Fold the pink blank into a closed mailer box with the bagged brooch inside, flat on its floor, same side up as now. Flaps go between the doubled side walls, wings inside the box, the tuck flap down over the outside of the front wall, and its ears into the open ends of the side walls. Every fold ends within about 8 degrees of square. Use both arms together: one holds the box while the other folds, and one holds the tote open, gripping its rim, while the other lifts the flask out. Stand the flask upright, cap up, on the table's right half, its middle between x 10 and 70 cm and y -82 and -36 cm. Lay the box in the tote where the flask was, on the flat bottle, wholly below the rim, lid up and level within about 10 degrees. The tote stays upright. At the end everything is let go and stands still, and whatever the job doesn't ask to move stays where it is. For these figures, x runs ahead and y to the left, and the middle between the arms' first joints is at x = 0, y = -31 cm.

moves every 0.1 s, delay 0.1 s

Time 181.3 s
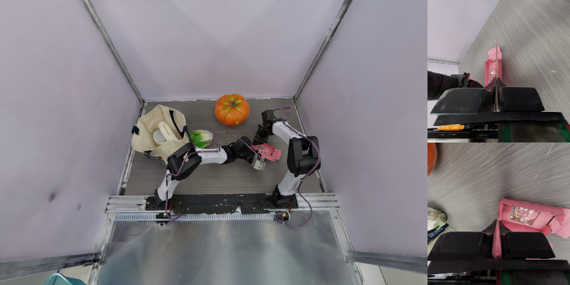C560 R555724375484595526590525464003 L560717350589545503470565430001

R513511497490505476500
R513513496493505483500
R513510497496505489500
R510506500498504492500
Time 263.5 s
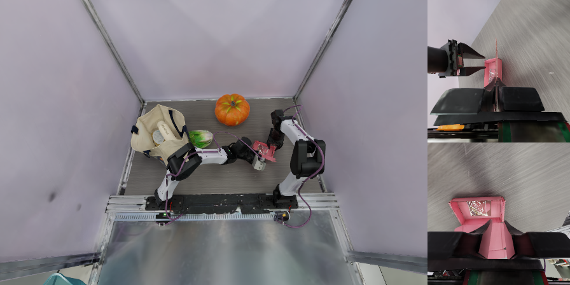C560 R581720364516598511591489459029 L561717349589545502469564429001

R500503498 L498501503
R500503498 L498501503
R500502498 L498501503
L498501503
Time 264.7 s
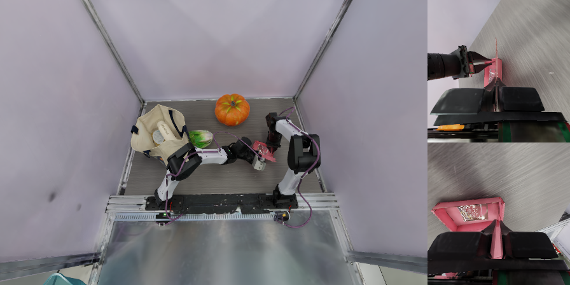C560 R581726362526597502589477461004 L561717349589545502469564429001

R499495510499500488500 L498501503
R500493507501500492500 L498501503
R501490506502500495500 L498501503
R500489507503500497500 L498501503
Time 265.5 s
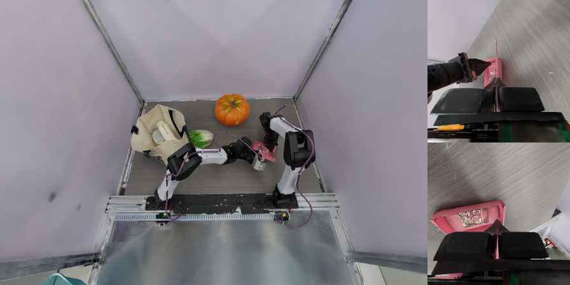C560 R581727364537593499586466462000 L561717349589545502469564429001

R499496502 L498501503
R500497501 L498501503
R500498501 L498501503
R500498501 L498501503
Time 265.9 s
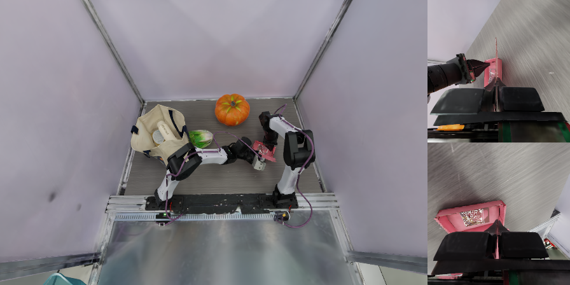C560 R580726365537593500586465462000 L561717349589545502469564429001

L498501503
R500498501 L498501503
L498501503
L498501503
L498501503
L498501503
L498501503
L498501503
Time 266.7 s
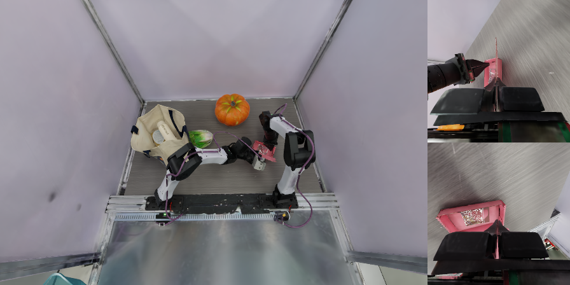C560 R580725365537593501586466462000 L561717349589545502469564429001

L498501503
R503506498502500505500 L498501503
R507512496504500511500 L498501503
R509513494506500514500 L498501503
R509514492505499516500 L498501503
R505512495504498515500 L498501503
R501511498504496515500 L498501503
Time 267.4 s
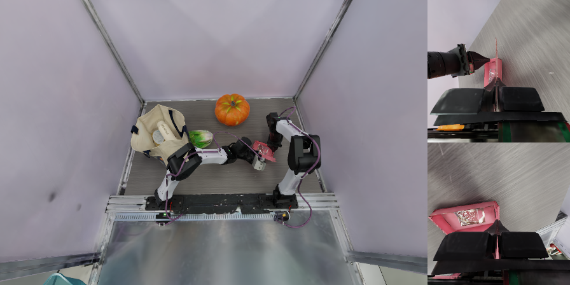C560 R584726363529595505587476457000 L561717349589545502469564429001

R500512497503496515500 L498501503
R501512495503496514500 L498501503
R501513494503496513500 L498501503
R501513494503496512500 L498500503
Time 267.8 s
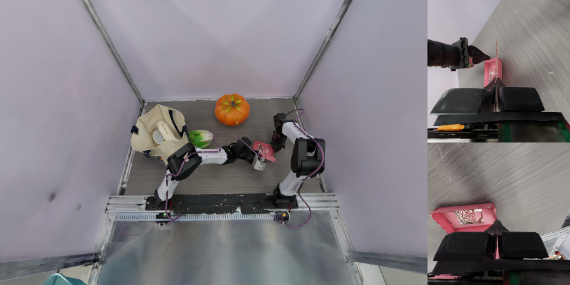C560 R587727363519598510589487457000 L561717349589545502469564429001

R500514495503496512500 L498501503
R500514496503497511500 L498501503
R499514497502497509500 L498501503
R497513497501497507500 L498501503
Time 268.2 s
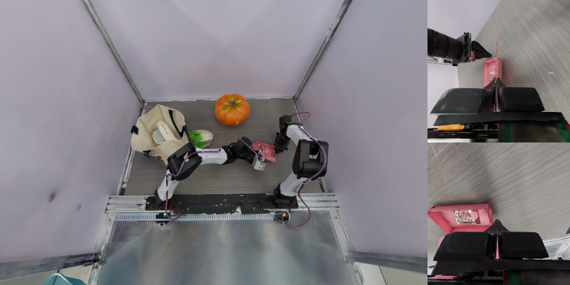C560 R589728361512598512590494457000 L561717349589545502469564429001

R496511498501496506500 L498501503
R495510497500497505500 L498501503
R496510497500497505500 L498501503
R496509496499498504500 L498501503
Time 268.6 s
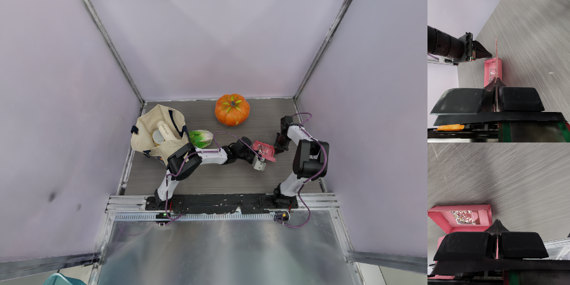C560 R589729362510599514591497458000 L561717349589545502469564429001

R496509496499498504500 L498501503
R497508496499499503500 L498501503
R498506498 L498501503
R499504500 L498501503
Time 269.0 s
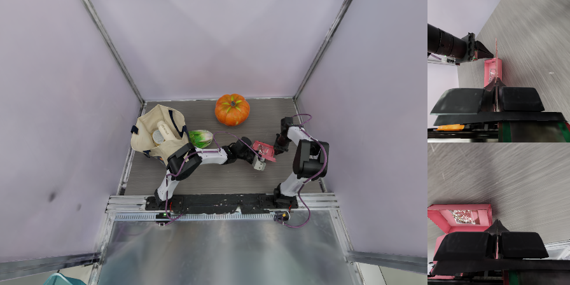C560 R588730361507599514591499459000 L561717349589545502469564429001

R499502500 L498501503
R500502500 L498501503
R500502499 L498501503
R500502499 L498501503
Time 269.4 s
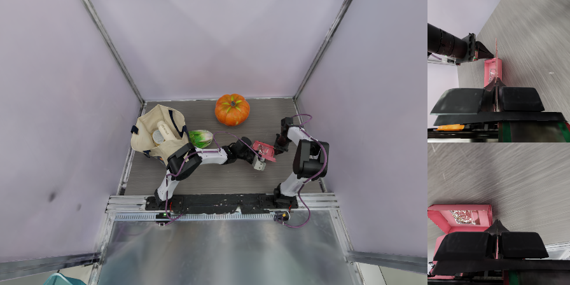C560 R588731361507599514591499459000 L561717349589545502469564429001

R500502499 L498501503
R500502498 L498501503
R500502499 L498500503
L498501503
L498501503
L498501503
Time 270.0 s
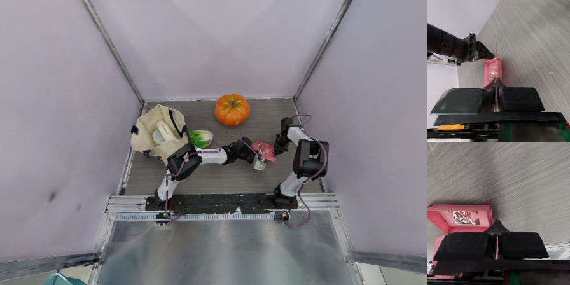C560 R588731361507599513591499459000 L561717349589545502469564429001

L498501503
L498501503
R500494499 L498501503
R501490499 L498501503
R501483499499500498514 L498501503
R500476501499500496509 L498501503
R500468504498500493519 L498501503
R500462506499500489509 L498501503
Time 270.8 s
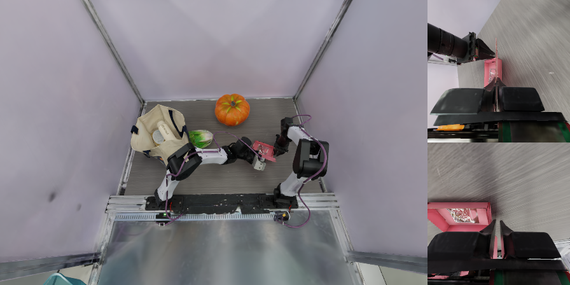C560 R588730360507599511591498459011 L561717349589545502469564429001

R500469505499500490508 L498501503
R501478500499501492500 L498501503
R504485498500502494500 L498501503
R505487500501502495500 L498500503
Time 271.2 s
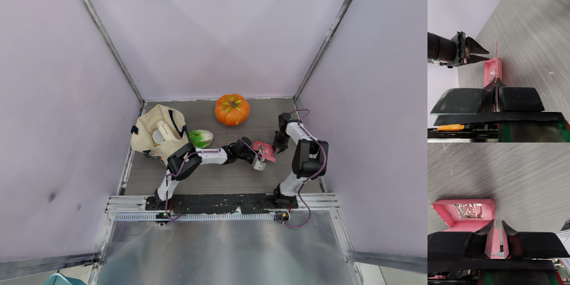C560 R587724361512599509592492461019 L561717349589545502469564429001

R504487503502502496500 L498501503
R504487504503501496500 L498501503
R503488505503501497500 L498501503
R502490505503500498500 L498500503
